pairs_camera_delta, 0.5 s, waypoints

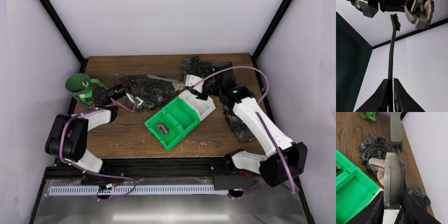R 91 -116 782, -67 -20 72, 20 -98 -8, 22. L -96 -144 750, 89 -45 -8, 9 -1 100, 6. Camera 916, -2 -46 -89

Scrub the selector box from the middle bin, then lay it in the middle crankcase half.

R: rotation rx=-0.1 ry=+0.0 rz=+0.0 grip=-22 | L: position x=+3 y=+3 z=+15 rotation rx=-1.6 ry=-2.0 rz=-1.5 grip=-6
